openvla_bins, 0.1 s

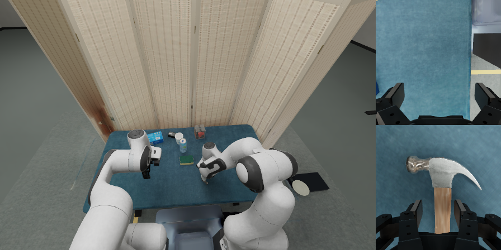R 158 370 1143, 8 75 66, -65 -46 60, 40. L -223 264 885, 0 69 72, 2 72 -69, 85. Camera 1128, 1 -68 -73

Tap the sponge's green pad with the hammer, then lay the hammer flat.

128 129 130 128 128 128 121 128 128 128 128 128 128 255
